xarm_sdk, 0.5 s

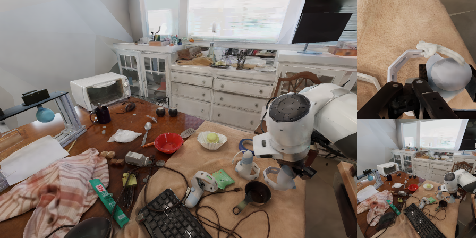R 303 -63 121, -26 -47 -84, -87 49 0, 43. Camera 433 452 555, 45 -73 -52, -85 -52 -1
arm.set_servo_cartesian([302.6, -63.0, 120.7, -179.7, -32.4, -119.4])
arm.set_gripper_position(414)

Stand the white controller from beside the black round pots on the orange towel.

arm.set_servo_cartesian([291.0, -63.1, 86.5, -179.9, -33.2, -120.0])
arm.set_gripper_position(30)
